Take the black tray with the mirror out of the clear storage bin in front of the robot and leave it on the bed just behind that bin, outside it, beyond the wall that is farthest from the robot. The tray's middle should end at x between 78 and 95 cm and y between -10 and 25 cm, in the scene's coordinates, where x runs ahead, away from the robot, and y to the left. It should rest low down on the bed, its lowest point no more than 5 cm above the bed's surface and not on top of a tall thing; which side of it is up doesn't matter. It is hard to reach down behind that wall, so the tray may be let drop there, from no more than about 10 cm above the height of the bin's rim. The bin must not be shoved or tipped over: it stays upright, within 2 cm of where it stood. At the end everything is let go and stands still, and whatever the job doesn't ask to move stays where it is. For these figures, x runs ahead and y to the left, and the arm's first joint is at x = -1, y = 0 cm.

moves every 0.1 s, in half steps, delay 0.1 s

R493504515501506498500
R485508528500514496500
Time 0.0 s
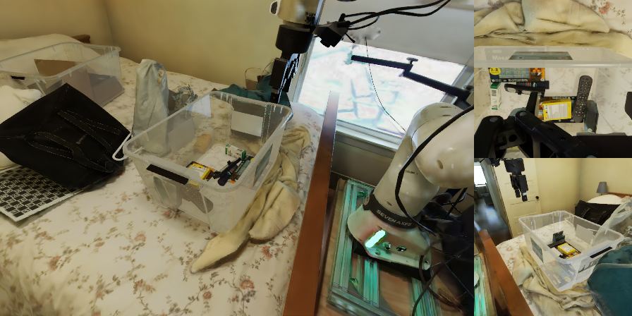C539 R533562391496600500455498411087e643485336

R471514555501524494500
R458516580502534492500
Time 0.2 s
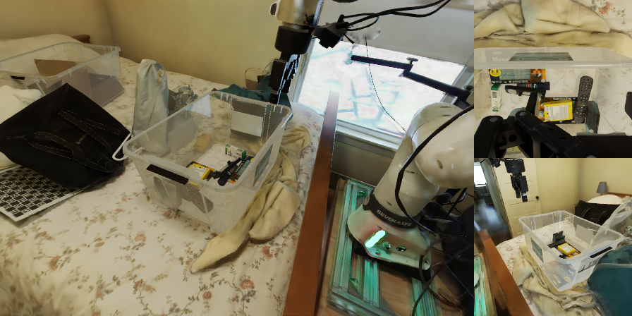C539 R533563392497600499451498413087e641484337

R463512571502528492500
R459516578502530489500
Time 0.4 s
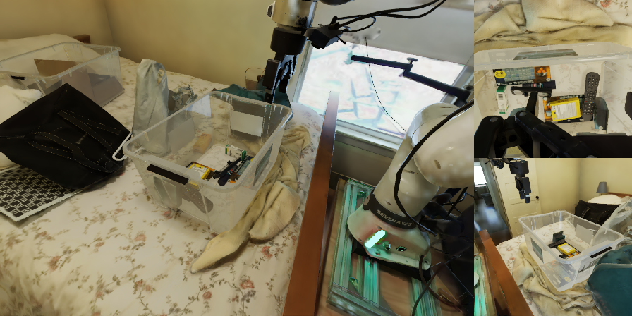C539 R530564397498600499445499417087e637482339

R455516585503534488500
R457514582505532489500
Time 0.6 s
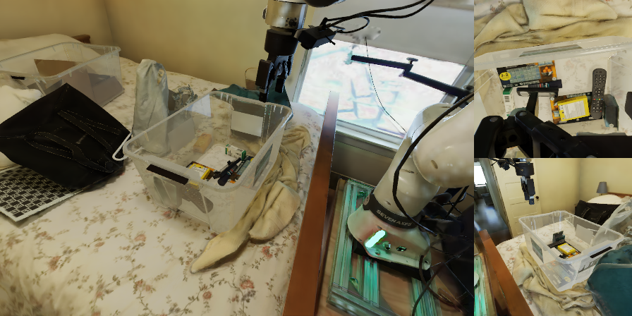C539 R528566401501600499439500421087e631481342

R454518587506536487500
R450524589506540487500
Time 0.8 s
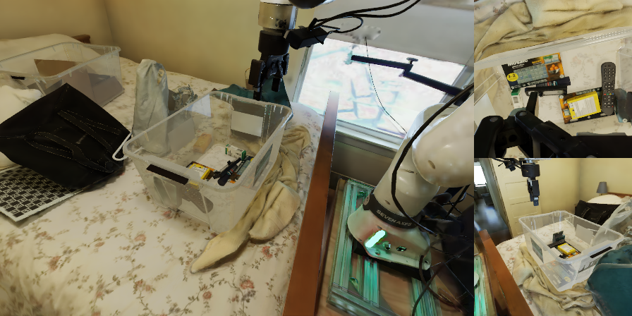C539 R526568406503600499433501426087e625480345

R457520579505534489500
R456528581505536489495
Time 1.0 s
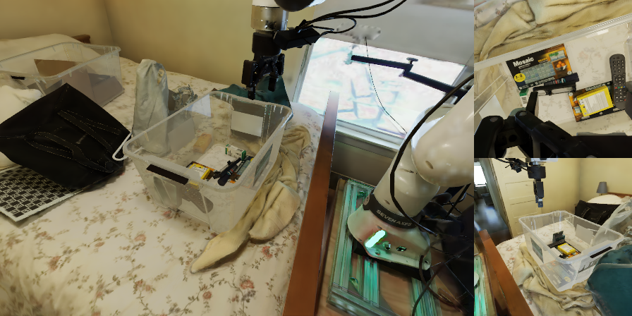C539 R523570412506600499426504432087e620479348

R453532584506540487495
R461526572506534490500
